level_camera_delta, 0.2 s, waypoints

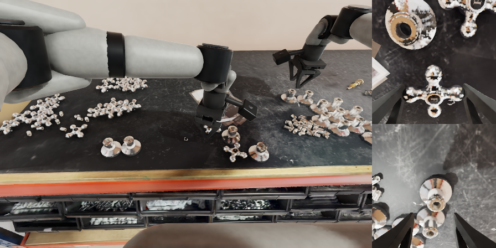R 389 355 559, -1 100 1, -1 -1 100, 45. L 72 389 371, 0 100 -2, -35 -2 -94, 65. Base. Camera 439, 0 71 70, 100 0 0

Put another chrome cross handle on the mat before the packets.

R504506505498500500501 L501515500500508500459 B500500500
